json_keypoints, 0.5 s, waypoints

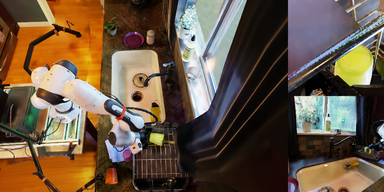R 607 -245 86, 66 19 -72, 29 83 48, 77. Camera 522 -549 1284, 3 45 -89, 100 -3 2
{"arm": {"points": [527.5, -267.3, 173.3, 593.0, -284.6, 63.1, 621.0, -204.8, 109.5]}}

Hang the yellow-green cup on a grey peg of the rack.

{"arm": {"points": [529.8, -263.4, 172.5, 593.2, -284.8, 61.9, 623.0, -204.1, 105.3]}}
